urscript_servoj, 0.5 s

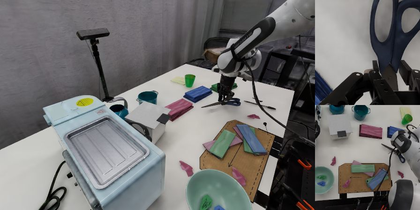R joints 1 33 -25 -113 21 141 -86, 563 -241 47, -1 -1 -100, -77 64 0, 38. Camera 347 580 523, 55 -63 -55, -76 -65 0
servoj([0.0174, 0.5682, -0.4302, -1.9638, 0.3585, 2.4648, -1.5070])
rq_move(146)

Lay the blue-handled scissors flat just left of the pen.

servoj([0.0323, 0.3684, -0.6505, -2.2366, 0.3825, 2.5078, -1.0734])
rq_move(254)
